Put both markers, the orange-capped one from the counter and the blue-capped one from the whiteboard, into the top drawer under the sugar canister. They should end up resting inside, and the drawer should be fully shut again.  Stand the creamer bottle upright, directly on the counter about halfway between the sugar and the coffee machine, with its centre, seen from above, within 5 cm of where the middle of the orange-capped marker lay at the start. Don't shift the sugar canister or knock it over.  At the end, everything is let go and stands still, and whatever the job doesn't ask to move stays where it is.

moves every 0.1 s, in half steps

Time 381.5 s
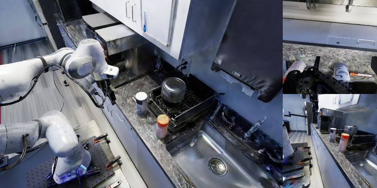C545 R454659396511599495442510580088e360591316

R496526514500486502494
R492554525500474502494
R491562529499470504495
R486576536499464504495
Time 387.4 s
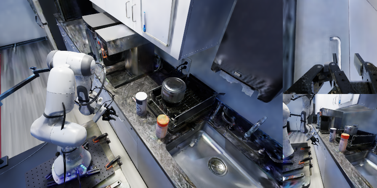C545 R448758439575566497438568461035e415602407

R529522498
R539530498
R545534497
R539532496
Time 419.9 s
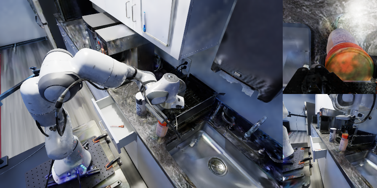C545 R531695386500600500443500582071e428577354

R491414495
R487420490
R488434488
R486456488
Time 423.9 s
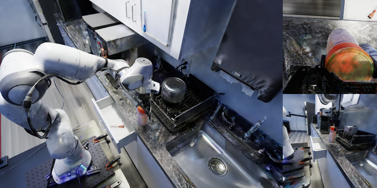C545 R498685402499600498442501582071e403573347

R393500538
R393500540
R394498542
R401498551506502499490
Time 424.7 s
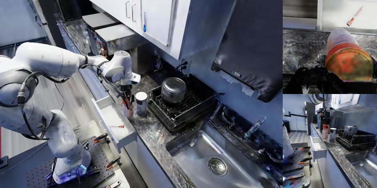C545 R474684419501600499442502581071e393573343

R454502586
R473502595502504502490
R490504604501504504490
R501506608501504506490
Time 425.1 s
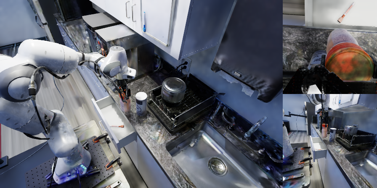C545 R469684431503600499442502581071e396573347

R520510606501504506490
R534510605501504506490
R545512600
R556512596
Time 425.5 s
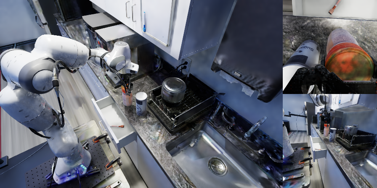C545 R474684445501600501443500582071e406573355

R562512593
R565512589
R560524580
R554536571
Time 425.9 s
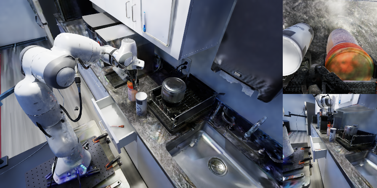C545 R483686457502600502443499582071e417576364

R537540550495502503490
R521538534495502503490
R509536520
R500532512
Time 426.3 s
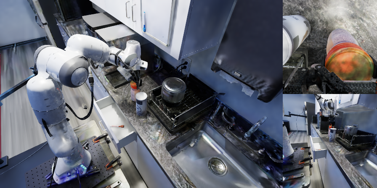C545 R487691462500600500443500582071e424579370

R499528508
R497524506
R495522505
R495520503
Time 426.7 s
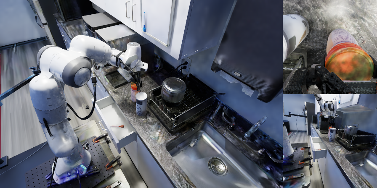C545 R487694462500600500443500582071e425580371

R495516503
R494514501
R494510501
R494508501
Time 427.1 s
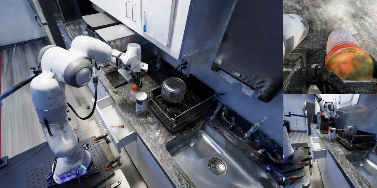C545 R487696462500600500443500582071e426581371

R494506501498500500517
R494506499498500500517
R494506499500500500517
R496506499500500500512
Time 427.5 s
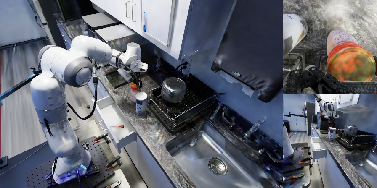C545 R487696463500600500443500582086e426581371

R499468496
R497430495
R499386496506500489500
R495354495514500478500
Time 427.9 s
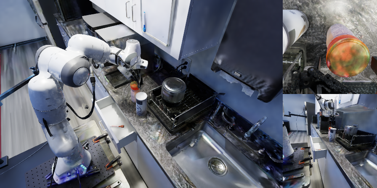C545 R489687465504600503443500582088e423579369

R490348498521500467490
R484356500524502461490
R482374499527502456483
R484390501527502454491
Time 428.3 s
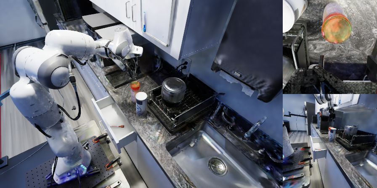C545 R489664469524596516444500583072e411575360

R488398502527502454483
R490400502527502456491
R491400505527500456487
R495398505529500454494
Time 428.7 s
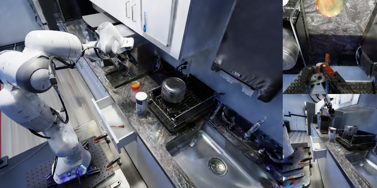C545 R488647474545584531444500583056e400573353

R497398506529502454492
R500400502527502454500
R502400502527504454500
R503398505527504454500
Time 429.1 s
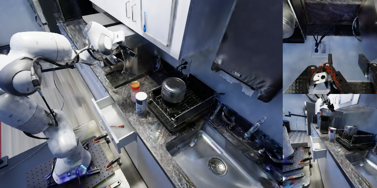C545 R487630478563564543444500583050e391573350

R505398505527504454495
R505398505527504454495
R507398507527504454494
R509396507525506453500
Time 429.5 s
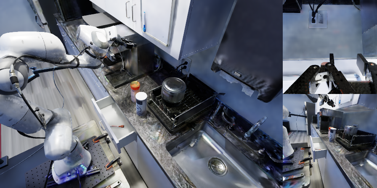C545 R487614482575541552444498583044e380576354

R510390512526506451500
R510386514526506449500
R512386516526508447494
R512390516524510447494
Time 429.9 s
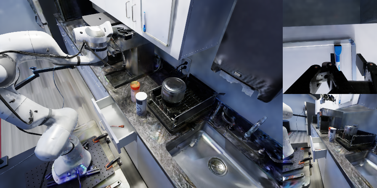C545 R487595485580516558442495581040e364587369

R511430508515512458500
R510468504505512468500
R508494501501510482500
R509496497502506490500
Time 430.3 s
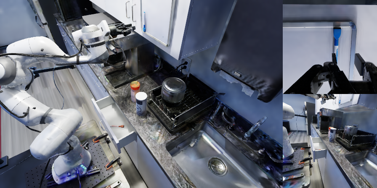C545 R486590487583502555445500583037e354604388

R513496496501504494500
R517498493
R517500493
R513502496
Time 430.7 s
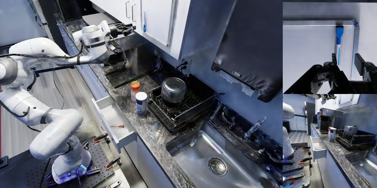C545 R488589486584500554446500584037e353606390

hold
R497502504
R495502503
R496500501
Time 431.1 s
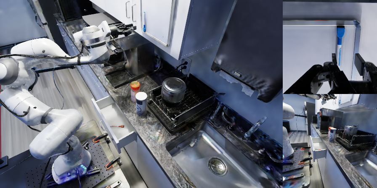C545 R488589486584500554446501584037e353607391

hold
hold
hold
R526498514
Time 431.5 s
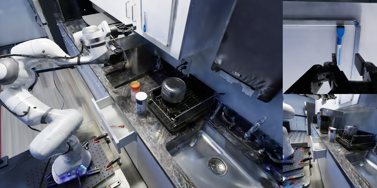C545 R488589486584499554446501584037e354608392

R552498528
R552498528
R563494538
R566490547
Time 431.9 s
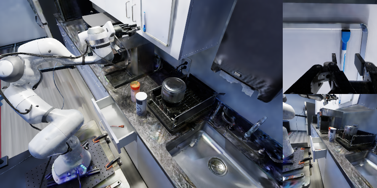C545 R495591488585499552448501585037e358608397

R559486550
R553486549500494502500
R540486541500494502500
R527484535502494502500
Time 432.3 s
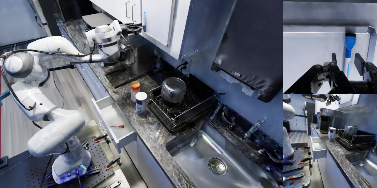C545 R503591492586500552448501586037e365608401

R518484529502494502500
R512486526
R509488522
R507488517
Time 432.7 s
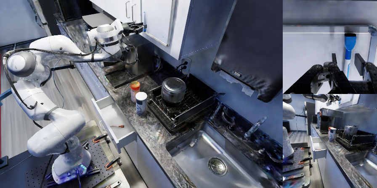C545 R504590494585500552448501585037e367607402

R506488515
R504488515
R504490513
R503494509
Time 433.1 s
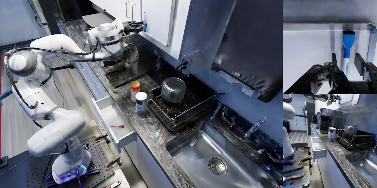C545 R505589495585500553447500585037e369606402

R501498504500498500462
R500500502498500500462
R500502500498500500465e499498496
R500500500500500500474
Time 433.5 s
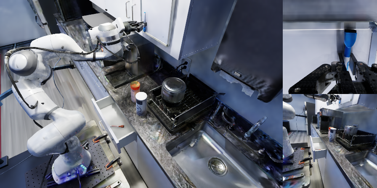C545 R505589495584500554446500584013e369605402

R500500500500500500484
R500500498500500500490
R500500500500500500490
R500500500500502500490
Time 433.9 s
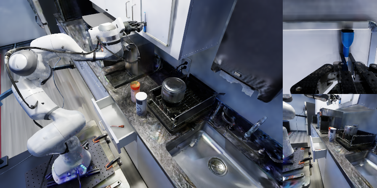C545 R505589495584501555445499584010e369605401

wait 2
R476498484
R450494468
R439494460
R426510444494502501490
R421530433489500504490
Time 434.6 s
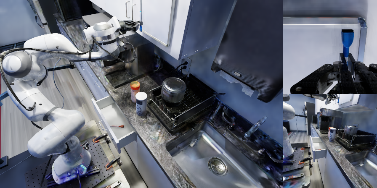C545 R498587494583501556444501583010e364603397

R435538435489502506490
R443558436484500510490e453456402
R448574441479496515490
R450590444475492518490
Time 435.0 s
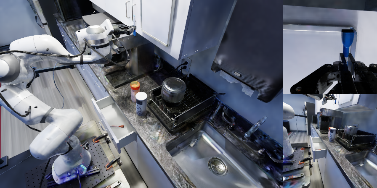C545 R489593488581507558442506581010e358598386

R465576454481494517490e502436395
R466584456479492519490
R466590458477492519490
R458600457475490520490
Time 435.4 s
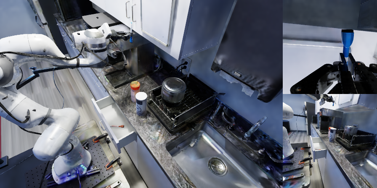C545 R484602484578518560438510578010e361589371

R463590464479492519490
R461598468477490519490
R459606467473490520490
R453612462471488520490
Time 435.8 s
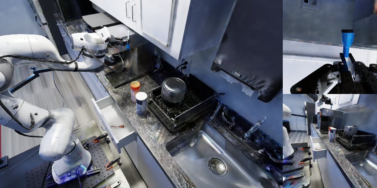C545 R478612481573530561433513573010e369581356

R459596465475490518490
R457600465475490518490
R455602463475490518490
R448606459473490518490
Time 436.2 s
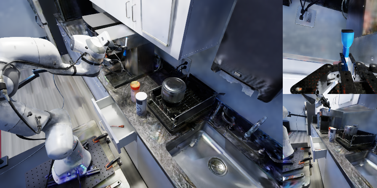C545 R474622479567541561428515568010e377576347

R455590463477492517490
R452590460475492516490
R450592458475492516490
R446602455473490518490
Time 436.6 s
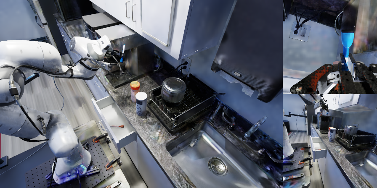C545 R468634477560554559423518561010e383575340

R452588458477492517490
R452590456477492517490
R450592456475490518490
R445600453471488520490
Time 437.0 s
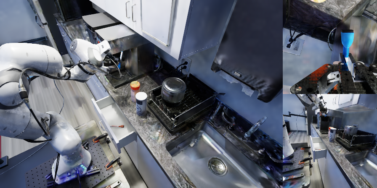C545 R463645473553564555419519555010e388574337

R450586458477490517490
R448588457475490518490
R446592455475490518490
R443600453471490520490
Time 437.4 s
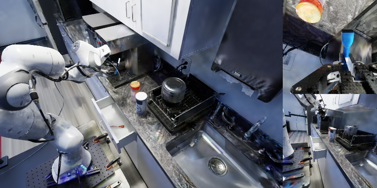C545 R457656470545574550415519549010e392574335

R450584458477492517490
R448586457477490519490
R446590457475490518490
R441598452470488522490
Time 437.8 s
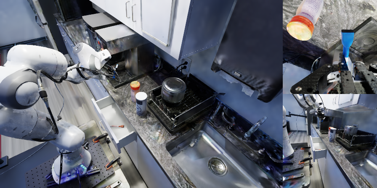C545 R452666468537582544411518542010e396573336

R448584457475490518490
R446584457475490518490
R446588455475490518490
R441598450473488520490
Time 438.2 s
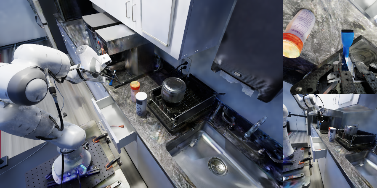C545 R446677465529589536408516535010e399573339

R448582455477490519490
R448584455475490518490
R447586453473490520490
R441596452471488520490
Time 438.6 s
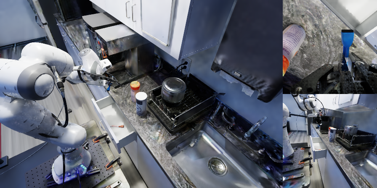C545 R441688461521594527405513528010e402573344

R450578458475490516490
R454582460475490516490
R456586461473490518490
R457590461473490520490
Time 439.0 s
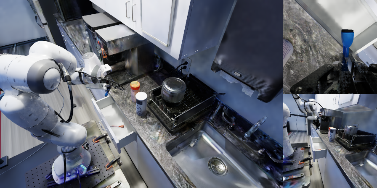C545 R435699458513598518403509521010e404573351

R463576468475492516490
R470570473477494515490
R475562476480494511490
R479556477482496511490
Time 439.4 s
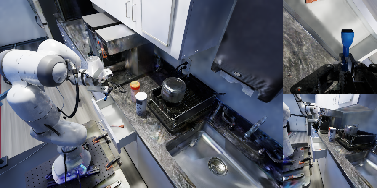C545 R433709457507599510402505517010e406574359

R481550477484496510490
R481542477486498510490
R483534477487498508490
R483528477489498506490
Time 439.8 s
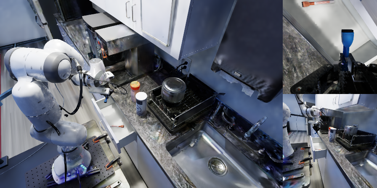C545 R432715456504600506401503514010e408575365

R483524477489500506490
R484522475489500506490
R482522475489500506490
R484516475491500507490
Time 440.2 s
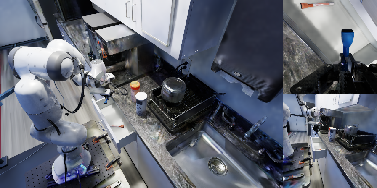C545 R432718456502600503401502513010e408576368

R483510477491500505490
R483506477493500505490
R485502477493502503490
R483502477493502503490
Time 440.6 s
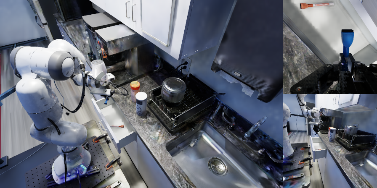C545 R431719456502600502401501513010e409576369

R484500475493502503490
R487500480
R490498484
R496496487
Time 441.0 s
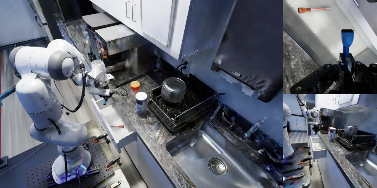C545 R430720454500600500401500513010e408576369

R498496490
R499494492
R499496494
R499496496
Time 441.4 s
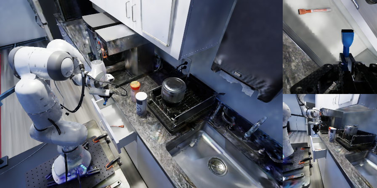C545 R430719453500600500401500513010e408576368

hold
hold
hold
hold
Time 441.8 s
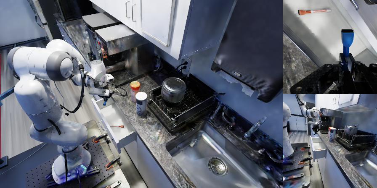C545 R430719453500600500401500514010e408576368

hold
R502532502
R501562504
R501564504
R503586509
R502598510
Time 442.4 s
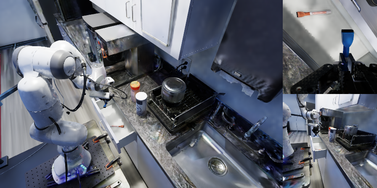C545 R429726452500600499401501514010e409578373

R502582512
R502590512
R502596514
R503580517
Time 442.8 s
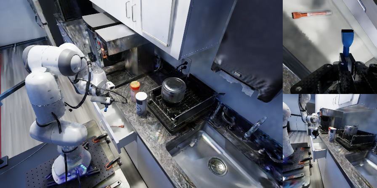C545 R429737451501600499401501513010e411582382

R505588519504514501490
R507596521504528501490
R506582523504528501490
R505592523502532502490
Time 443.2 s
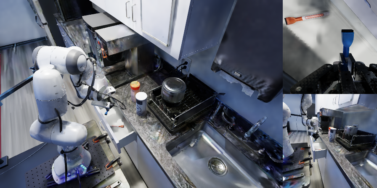C545 R429748451501600499403501524010e412588391

R505600523502536502490
R505584523502530500490e506564576
R503590523504520501490e510570577
R503594521504510501490
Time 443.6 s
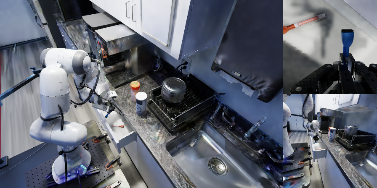C545 R430758451500600499408501538010e414595400

R501594520
R501592518
R501582518
R503572519
